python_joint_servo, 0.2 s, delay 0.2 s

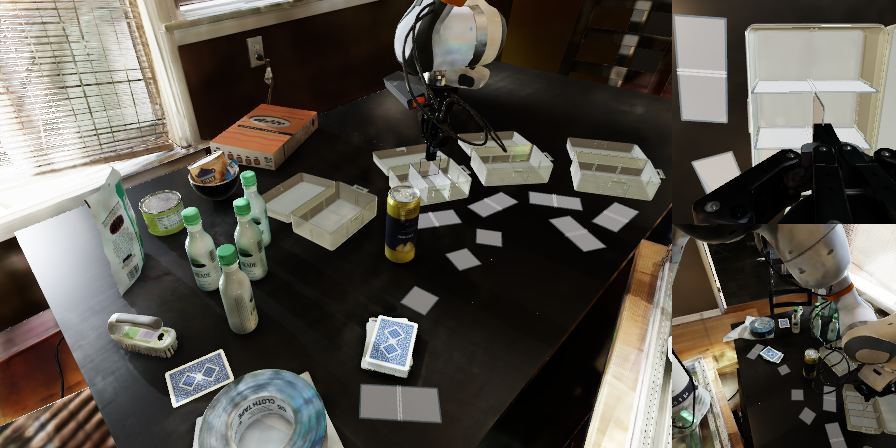R joints -15 37 -14 -111 17 146 89, 539 -302 96, 1 0 -100, 78 -63 1, 1. Camera 195 495 546, 49 -63 -60, -80 -60 -3
arm.servo_j([-0.263, 0.639, -0.248, -1.945, 0.288, 2.555, 1.560])
arm.gripper.move(0.001)

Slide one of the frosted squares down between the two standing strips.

arm.servo_j([-0.273, 0.682, -0.235, -1.933, 0.301, 2.585, 1.551])
arm.gripper.move(0.000)
